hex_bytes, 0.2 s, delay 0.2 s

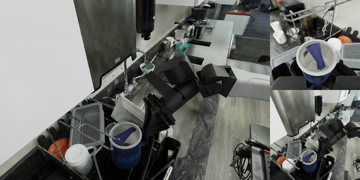R 27 386 284, -79 48 -39, -42 5 91, 11. Camera 784, -1 61 79, 100 2 0

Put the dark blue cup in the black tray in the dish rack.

7FA8007FF7FC7FB815FFF
